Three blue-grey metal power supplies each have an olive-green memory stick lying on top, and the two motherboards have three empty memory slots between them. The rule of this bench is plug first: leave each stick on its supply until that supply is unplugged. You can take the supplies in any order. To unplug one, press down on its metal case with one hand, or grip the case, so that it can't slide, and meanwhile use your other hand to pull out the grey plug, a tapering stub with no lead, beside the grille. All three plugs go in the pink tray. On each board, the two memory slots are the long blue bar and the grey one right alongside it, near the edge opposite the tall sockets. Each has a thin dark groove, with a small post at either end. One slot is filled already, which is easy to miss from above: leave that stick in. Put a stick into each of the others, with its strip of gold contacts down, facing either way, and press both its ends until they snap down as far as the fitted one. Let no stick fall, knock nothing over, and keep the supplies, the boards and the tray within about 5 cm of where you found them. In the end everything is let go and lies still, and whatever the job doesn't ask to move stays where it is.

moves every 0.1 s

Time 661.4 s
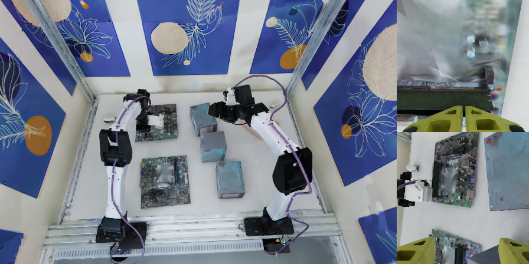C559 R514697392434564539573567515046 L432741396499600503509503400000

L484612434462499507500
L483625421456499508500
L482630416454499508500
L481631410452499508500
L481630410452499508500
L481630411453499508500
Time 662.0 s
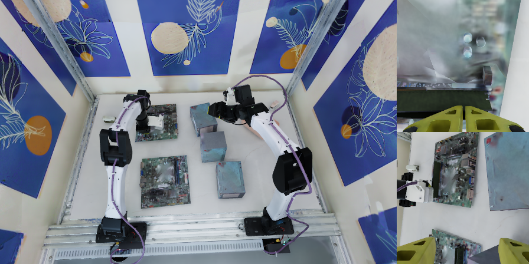C559 R514697392434564539573567515046 L432742396498600502510502400000

L487593441467499506500
L494556472482499503500
L498524490493500501500
L502498506502500500500
L502488507504500499500
L502478508507500499500
L502480507506500499500
L502484506505500499500
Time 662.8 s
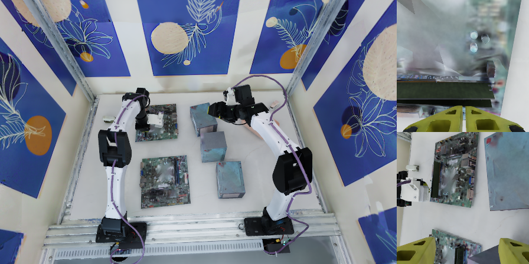C559 R514697392434564539573567515046 L432737397499600506510506401000

L502493504503500500500
L501499503
L501501502
L501501503
L501501502
L501501503
L501501502
L501501502
L501501502
L501501502
L501501502
L501505502500500500500
L501510500498500500500
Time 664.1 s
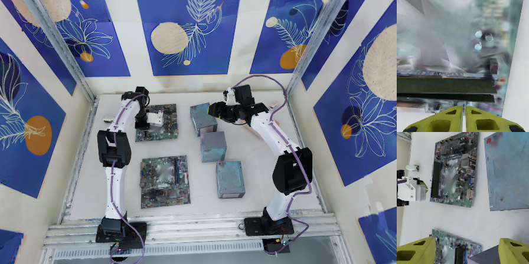C559 R514697392434564539573567515046 L433736397499600508509508401000

L500514504499500501500
L499517508500500501500
L498516521506500502500
L497516531510500502500
L496514536513501503500
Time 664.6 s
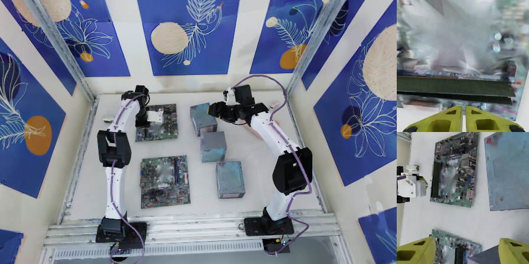C559 R514697392434564539573567515046 L433736401499599514509514401000

L496513535513501503500
L495513531511500504500
L495515525508500504500
L495515520506500503500
L495516517504501503500
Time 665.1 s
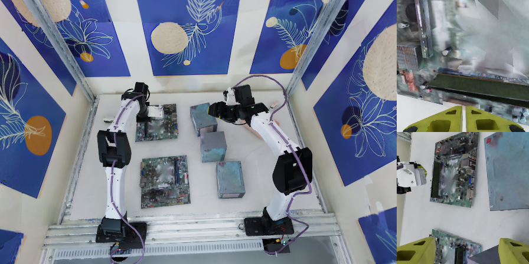C559 R514697392434564539573567515046 L432733412498595530509530405000

L495516515503501503500
L495516514503500503500
L495515514503500503500
L495515515503500503500
L495515514503500503500
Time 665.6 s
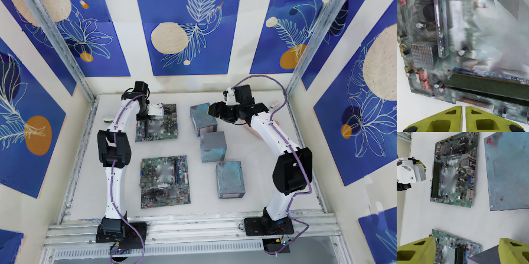C559 R514697392434564539573567515046 L432732415497594535509535407000

L495516511502500503500
L495518509
L495519506
L495520505
L495520504
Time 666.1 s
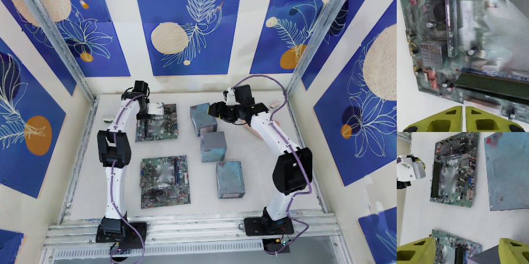C559 R514697392434564539573567515046 L432731417497592538509538408000

L495520504498500502500
L496520503498500502500
L496518501
L497510500
L498502500
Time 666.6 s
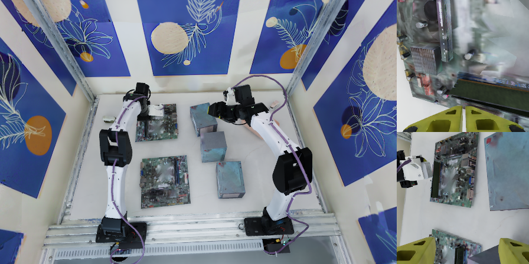C559 R514697392434564539573567515046 L431736418495593537508537408000

L498500499
L498501498
L499501498
L499501498
L499501498
L499501498
L500501498
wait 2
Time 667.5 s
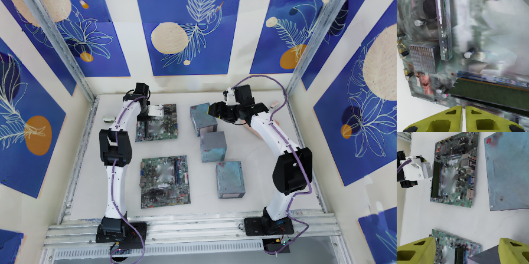C559 R514697392434564539573567515046 L431736418495593537508537407000

hold
L499502502
L497506505501500500500
L497509505
L498512504500500500500
L499515502498500500500
L501516501
L501517501497500500500
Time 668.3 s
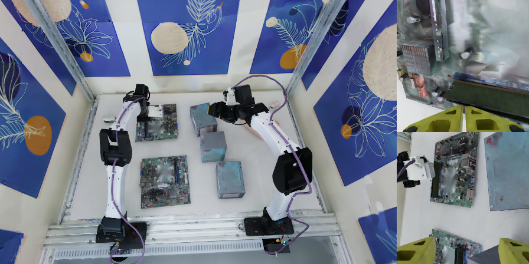C559 R514697392434564539573567515046 L430739418495593536508536407000

L501516501
L501537486489500500500
L500560470481501500500
L499601436465501500500
L498639403449500501500
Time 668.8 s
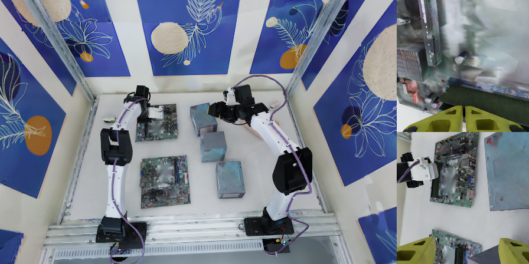C559 R514697392434564539573567515046 L430742418495594535508535407000

L497655376439500501500
L495673349428500501500
L496668350429500501500
L496666351430500501500
L495666351430500501500
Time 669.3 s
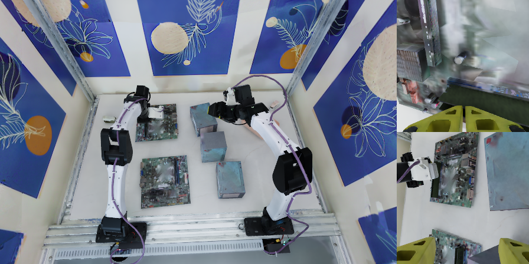C559 R514697392434564539573567515046 L430742418495594535508535407000

L496666351430500501500
L496666351430500501500
L496666351430500500500
L496666351430500501500
L495666351430500501500
L496666351430500501500
L496666351430500501500
L496666351430500501500
L495666351430500501500
L496666351430500501500
L500500500500500500500
hold
L500504498
L500512498495500500500
L500513496494500500500
L500514496495500500500
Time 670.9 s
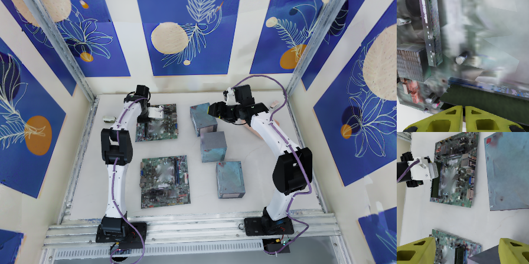C559 R514697392434564539573567515046 L430742418495594534508534407000

L500508497496500500500
L500502498498500500500
L500494499499500500500
L501487500501500500500
L501487500
L501488500
L501488500
L501488500
L501488500
L501488500
L501488500
L501488501
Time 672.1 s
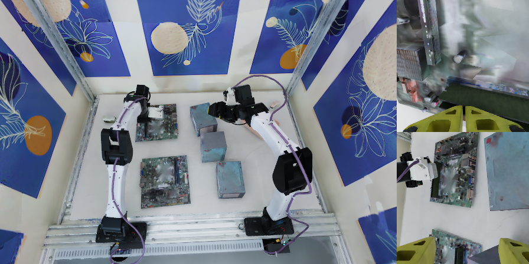C559 R514697392434564539573567515046 L430741418494594533508534406000

L501489502
L501492502
L501494501
L500495501
L500495501
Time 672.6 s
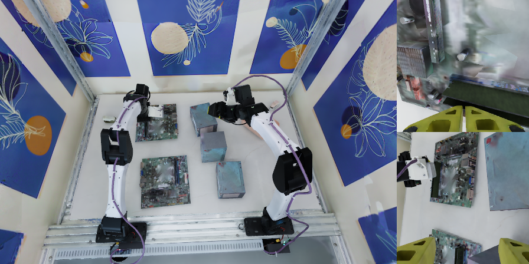C559 R514697392434564539573567515046 L430740418495594534508534406000

L501495501
L500495501
L500496501
L500496501
L501496501
L500496501
L500497501
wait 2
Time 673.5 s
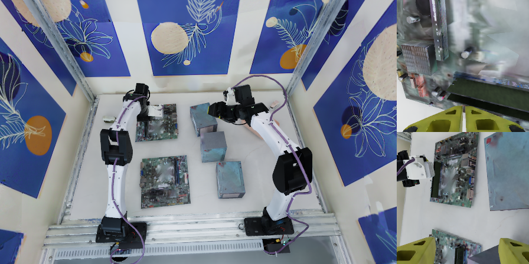C559 R514697392434564539573567515046 L430739418495594535508535407000

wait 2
L501488501503500499530
L501474502506500499530
L501459501509500499520
L500451498510500499500
L499453484510500499500
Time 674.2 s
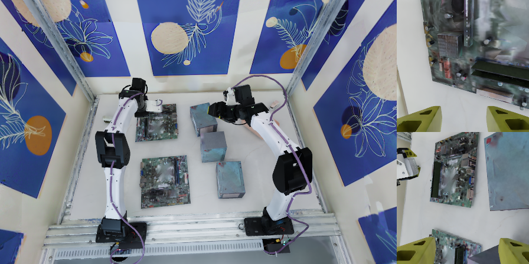C559 R514697392434564539573567515046 L430724418495590544509544411030

L498460472509500499500
L498470467507500499500
L499472475509500499500
L500485490507500499500
L501499500504500499500
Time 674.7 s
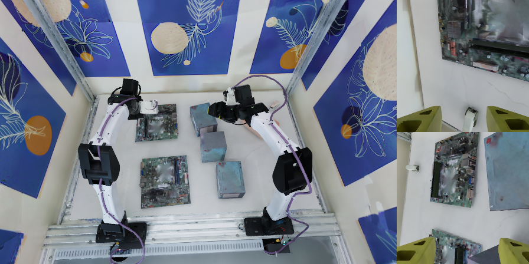C559 R514697392434564539573567515046 L429708405496585552509552415030

L502510506
L501516505
L501516505
L501515504
L501513504
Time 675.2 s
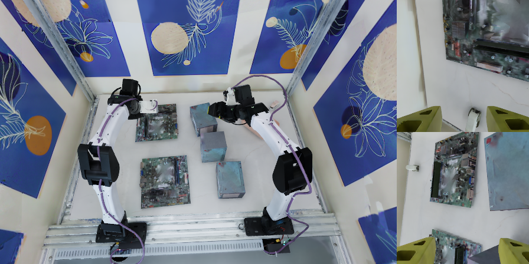C559 R514697392434564539573567515046 L429708406496584553509554416030

L501512503
L501510503
L501509502
L501510501
L500510500
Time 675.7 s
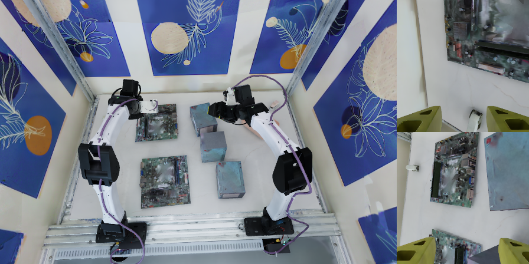C559 R514697392434564539573567515046 L429709407496584554509554416030

L500509499
L500505499
hold
hold
hold
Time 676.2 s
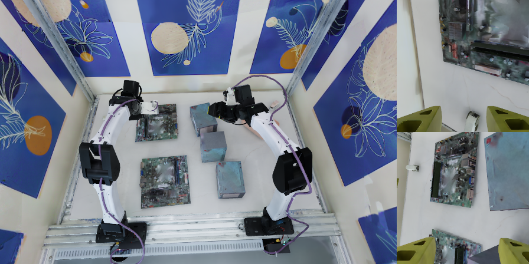C559 R514697392434564539573567515046 L429711407496585553509553416030

hold
hold
hold
hold
hold
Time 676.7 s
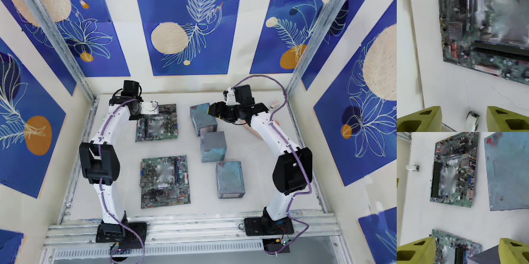C559 R514697392434564539573567515046 L429711407496585553509553416030

hold
hold
hold
hold
hold
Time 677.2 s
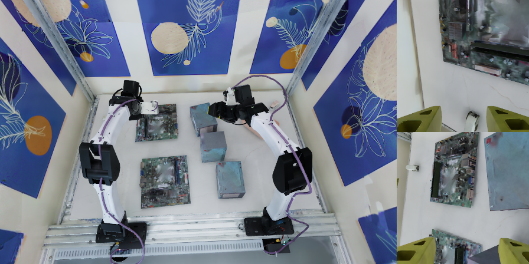C559 R514697392434564539573567515046 L429711407496585553509553416030

done
